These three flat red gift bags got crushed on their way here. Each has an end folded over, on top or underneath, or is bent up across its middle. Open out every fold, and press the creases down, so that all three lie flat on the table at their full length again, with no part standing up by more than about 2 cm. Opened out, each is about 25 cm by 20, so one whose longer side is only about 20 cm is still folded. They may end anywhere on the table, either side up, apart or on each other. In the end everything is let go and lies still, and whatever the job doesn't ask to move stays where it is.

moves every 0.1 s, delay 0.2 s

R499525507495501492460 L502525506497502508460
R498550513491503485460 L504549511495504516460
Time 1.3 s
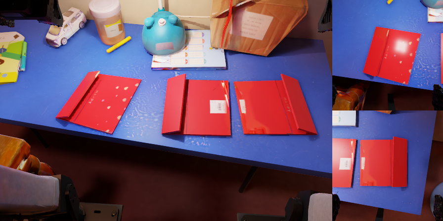C555 R575564336502587549600500496094 L441567349504588547600497498094

R497569519488504479460 L506568516493505523460
R503567524491507474460 L501564521497505527460
R509563530494509472460 L496558527502503529460
R510565532495510471475 L495559530502502529474
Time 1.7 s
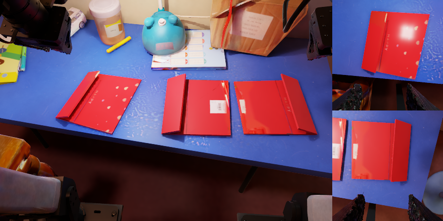C555 R571585338515593533599484501026 L445589349493594534598512487026

R510567531495510471492 L496564531501502530491
R508565530495510470500 L496564531501502530500
R508551527498509475500 L495550528503502525500
R507539522500508479500 L495536525504500521500
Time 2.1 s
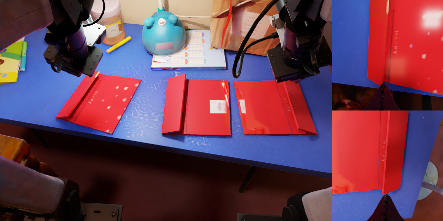C555 R571610346541589518591458503000 L447613355470591529590537476000

R508517512503506486500 L494514520506499514500
R507504506504505490500 L495502513506498509500
R506498501503503494500 L494497506505498505500
R504498499501502495500 L495498502503498504500
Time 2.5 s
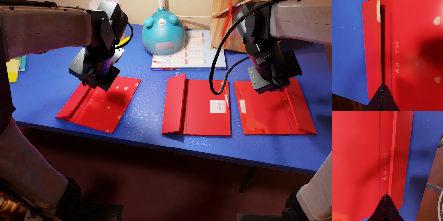C555 R572620351554583515584445500000 L446623361458585531583550475000

R503499497500502496500 L495499499501498503500
R503500497500502496500 L496498498501498503500
R502500497499501497500 L497499498
R502501497 L498500498
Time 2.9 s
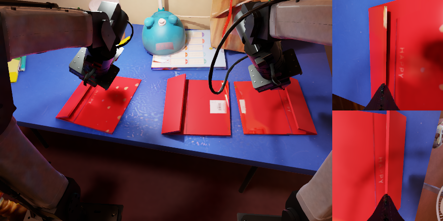C555 R572619352556581516582443497000 L446623361456584533582552476000

R501502497 L499500498
R500502498
R500502498
R500501498
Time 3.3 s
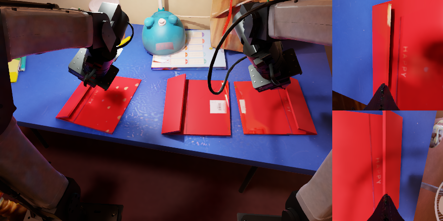C555 R573619352558580516581442496000 L445623361454583533581554478000

R500500498
R500500498
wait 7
R503509502501499501500 L497511507501501500500
R507518507503498501500 L494523515504502499500
R510525509504498501500 L490532517503502499500
R511526514505498501500 L487537517501502500500
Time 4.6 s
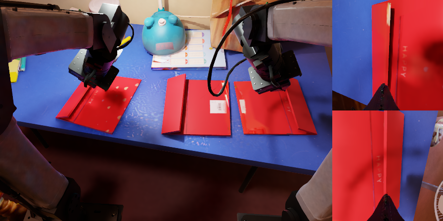C555 R573622350559580514581441498000 L445625361455583534581554478000

R513526515505498501500 L486532515
R513527514504498501500 L487526514501503499500
R517521511504499501500 L485517514502502498500
R521515511505500502500 L483511516502501498500
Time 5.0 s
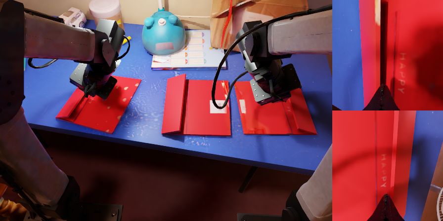C555 R577631349559580513580440500000 L440635362453582532580555477000

R516510513506500502500 L489511514502501497500
R509509515506499502500 L496513511501502497500
R501512514505498502500 L501518507500503497500
R500516510503498502500 L501522503498502497500
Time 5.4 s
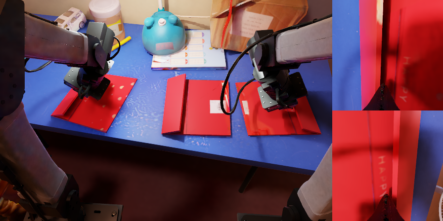C555 R583635348560579512580440498000 L435637365452581533580556479000

R499513508503498502500 L501519503499502497500
R499508509503498502500 L501513504499501497500
R499505510504499502500 L501508505500501497500
R500505510504499502500 L501506506501501497500
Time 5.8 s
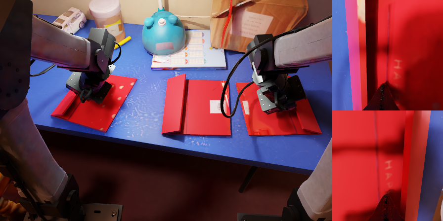C555 R583638348560579512580440499000 L436641364452582532580555477000

R500505510504499502500 L501506506500501497500
R499505510504499502500 L501507506500502497500
R499505510504499502500 L501506504
R499505510504499502500 L501505504
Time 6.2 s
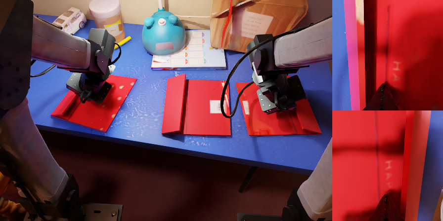C555 R583638348560579512580440499000 L436641364453582533580555478000

R499505510504499502500 L501505502
R499505510504499502500 L501505501
R499505510504499502500 L502504501
R499505510504499502500 L502504501
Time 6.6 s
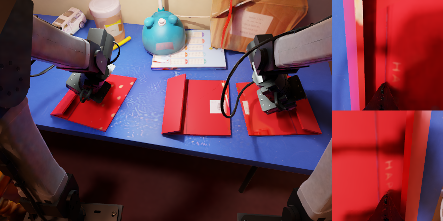C555 R583638348560579512580440500000 L435641365453582533580555477000

R499505510504499502500 L502504500
R499505510504499502500 L502504500
R499505510504500502500 L502504500
R499505510504500502500 L502504500
R499505510504500502500 L502504500
R499505510504499502500 L502504500
R508501510504500505540 L493501503498500496540
R516497509505500508540 L485497506498500493540
R513501509505500517526 L489501504496500487526
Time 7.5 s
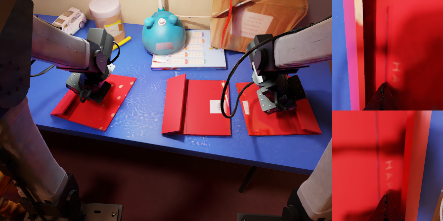C555 R584637348562578512578438500014 L434640366452581534579556477013

R503510509504499526500 L500509498493502482500
R501509508504499521500 L504509494493502487500
R500508508503499514500 L506509493493502491500
R498508508503499508500 L506508491494502495500
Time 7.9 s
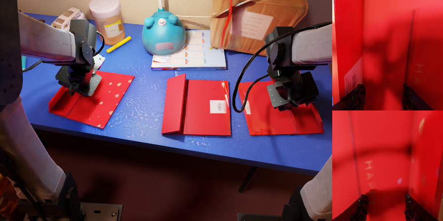C555 R587636348550586514587450498039 L430639369461586533586547479039

R499507508503500506500 L506508491494502496500
R499507508503500506500 L506508491494502497500
R499507508503500506500 L506508491494502497500
R499507508503500506500 L506508491494502497500
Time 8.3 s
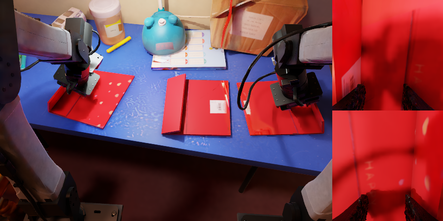C555 R587636349548587514588452499039 L430639369463587533586545479039

R499507508503500506500 L506508491494502497500
R499507508503500506500 L506508491494502497500
R499507508503500506500 L506508491494502497500
R499507508503500506500 L506507491494502497500
R499507508503500506500 L506508491494502497500
R499507507503500506500 L506507492494502497500
R508505508503499513540 L497506494491503489540
R516503508503497521540 L488504496488505482540
R510510508503496529537 L494511494487505475537
R499517508503495531517 L505518490486507474516
R496519507503496529509 L509520487486505475508
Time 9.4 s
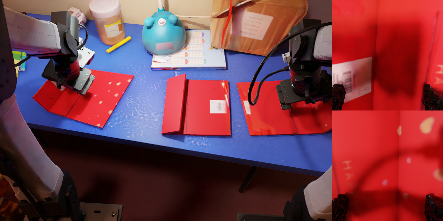C555 R593634348537592514593463497085 L424637371472591530591535478085

R493521507502497528500 L512522486486505475500
R495521507502498525500 L510522487486503477500
R498521506501500522500 L507522488487502480500
R498518506501500516500 L507519488489501486500
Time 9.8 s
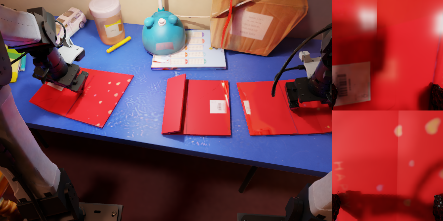C555 R595637348514598516599486497094 L422640372494597525596512474093

R499515507501500511500 L506516489491501491500
R498513506501500507500 L506514489493501495500
R498513507502500506500 L507513489493501497500
R498513507502500506500 L506513489493501498500
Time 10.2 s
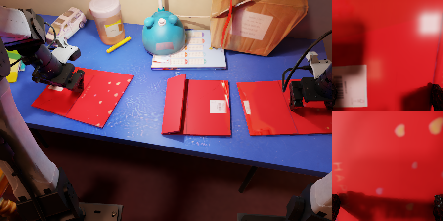C555 R595638348505599515600495496094 L422641372505598521597500474093

R498513507502500506500 L506513489493501499500
R498513507502500506500 L507513489493501499500
R498513506502500506500 L506513489493501499500
R498513506502500506500 L506513489494501499500
R498513507502500506500 L506513489493501499500
R498513506502500506500 L506513489493501499500
R498513506502500506500 L506513489493501499500
R498513506502500506500 L506513489493501499500
R498513507502500506500 L506513489493501499500
R498513507502500506500 L506513489493501499500
R498488506502500506460 L506492488493501499500
R497464506502500506460 L506472486494501499500
R481452507502499509460 L505454478494501499500
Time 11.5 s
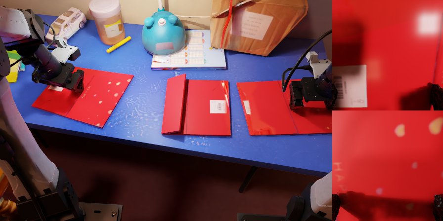C555 R596638349506599516600495495075 L422641372506598521597500474093

R468444507503499511460 L504439471496501499500
R445454504504500515460 L502427463
R425463502504501518475 L501422459
R414472503504503521492 L503424455
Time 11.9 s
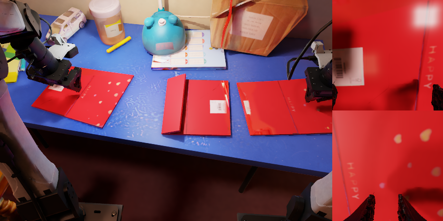C555 R591629351499599515600501496008 L422631367507598516597498474093

R412479501503505523500 L505429453498502499500
R413484498502506524500 L508439455497503499500
R414483499502507524500 L508446459497503498500
R415481504504507524500 L510462469497502498500
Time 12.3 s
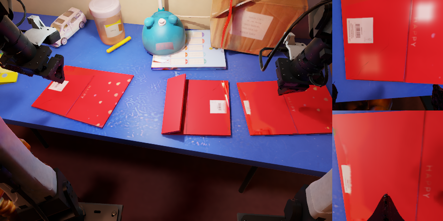C555 R566627351483597516598518498000 L420612357505598518597500475093

R415478509506507524500 L510474477497502498500
R415477512507508524500 L510482483
R415476513507508525500 L509483487
R427475514507507523500 L508483490
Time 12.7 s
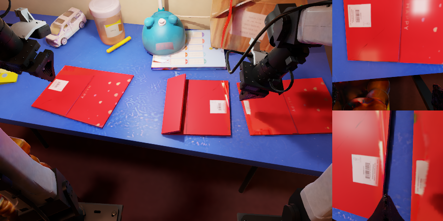C555 R540627349467593513594534495000 L420607352506599515596498474093

R440475515507507520500 L508483491
R462476515506506516500 L507484492
R477478512506504512500 L506488494
R487481509505503509500 L504495497
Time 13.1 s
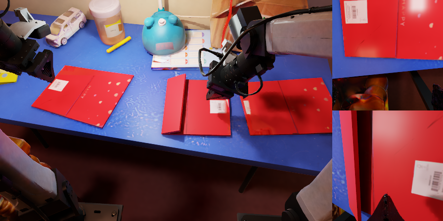C555 R522626351455588517588547492000 L421604350506599515596498473093

R490482507504501507500 L502500499
R490482506504500507500
R490482506505500507500 L500502501
R492483506505500506500 L500502501
